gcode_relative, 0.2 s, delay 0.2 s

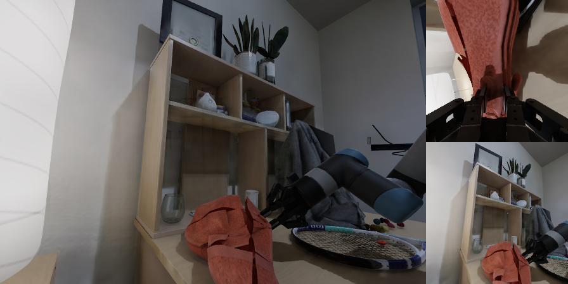R 752 21 107, 66 48 -58, -47 -33 -82, 21. Camera 581 506 239, 60 -79 15, -80 -60 3

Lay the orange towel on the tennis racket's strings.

G91 G1 X-0.4 Y-1.1 Z11.8 A0.8 B-0.5 C0.0 S0.1
